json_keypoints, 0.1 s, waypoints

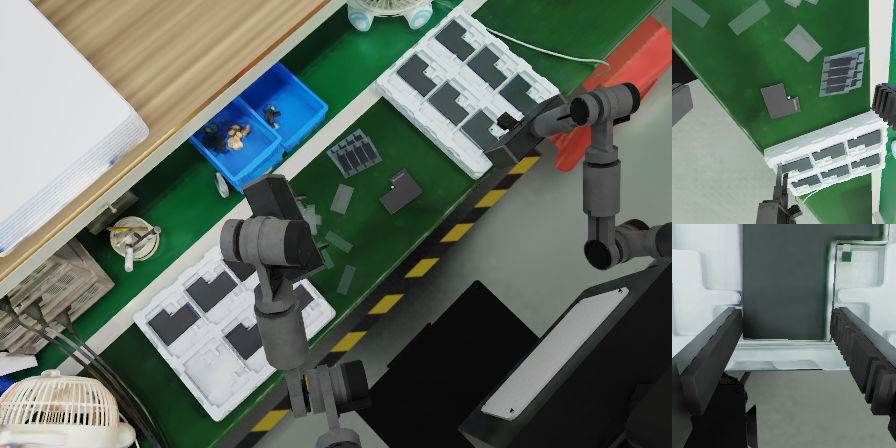R 362 -367 46, 27 0 -96, -2 -100 0, 43. L 473 67 244, 4 -40 -91, 93 -32 18, 86. Camera 268 208 1187, 18 -17 -97, -70 -72 0
{"right": {"points": [329.2, -366.9, 161.2, 362.6, -335.9, 45.9, 361.3, -398.4, 45.7]}, "left": {"points": [467.7, 115.7, 353.4, 522.1, 50.3, 253.5, 423.2, 84.4, 234.0]}}

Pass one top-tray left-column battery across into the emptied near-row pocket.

{"right": {"points": [329.5, -366.8, 168.0, 362.9, -342.3, 52.5, 362.0, -393.2, 52.7]}, "left": {"points": [467.0, 106.2, 357.4, 521.9, 49.1, 252.7, 423.7, 85.6, 235.2]}}
